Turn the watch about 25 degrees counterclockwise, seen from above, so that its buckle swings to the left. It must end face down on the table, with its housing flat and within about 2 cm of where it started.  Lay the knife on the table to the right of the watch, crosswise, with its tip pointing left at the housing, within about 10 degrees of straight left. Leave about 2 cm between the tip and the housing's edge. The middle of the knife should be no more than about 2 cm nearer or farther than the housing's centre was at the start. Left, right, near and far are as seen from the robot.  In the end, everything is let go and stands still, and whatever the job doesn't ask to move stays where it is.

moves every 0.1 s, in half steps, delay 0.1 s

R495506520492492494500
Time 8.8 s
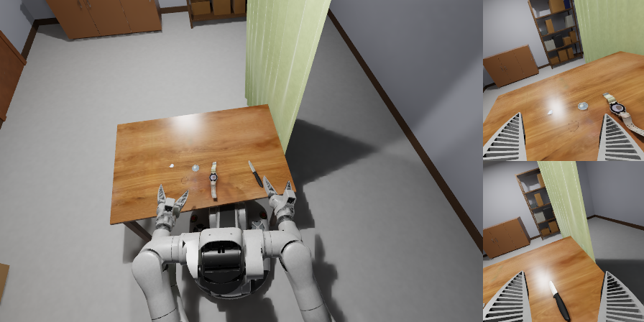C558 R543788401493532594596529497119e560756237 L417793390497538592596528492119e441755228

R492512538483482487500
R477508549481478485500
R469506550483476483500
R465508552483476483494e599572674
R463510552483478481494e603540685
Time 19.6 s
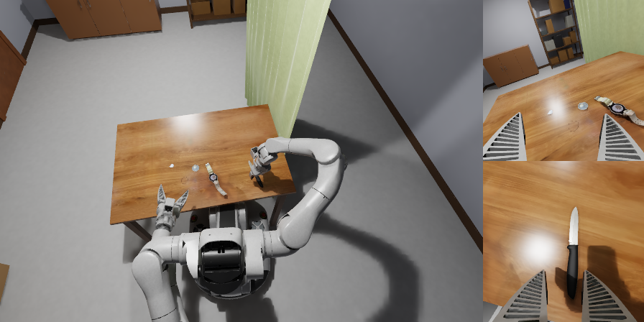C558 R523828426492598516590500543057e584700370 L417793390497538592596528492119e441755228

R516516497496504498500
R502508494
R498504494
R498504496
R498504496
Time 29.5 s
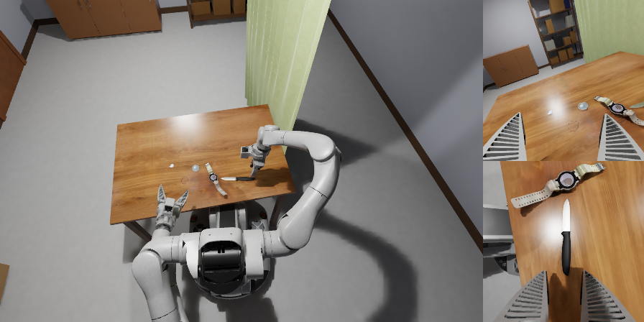C558 R514816427484599501500500600053e579696373 L417793390497538592596528492119e441755228

done
